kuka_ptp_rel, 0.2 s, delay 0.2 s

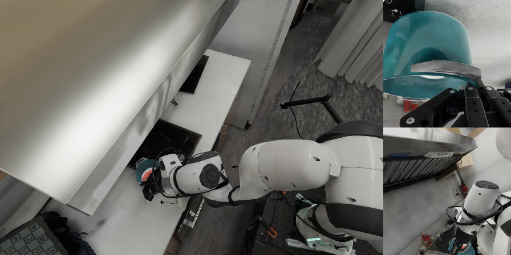R joints 39 25 -30 -123 -39 195 51, 691 201 288, 70 15 -69, -16 99 5, 6. Camera 410 357 1065, 24 -51 -83, -90 -43 0

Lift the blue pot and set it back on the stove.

PTP_REL {A1 -8.78, A2 -0.48, A3 12.09, A4 1.17, A5 8.16, A6 -4.71, A7 -4.14}
GRIP(0.0)
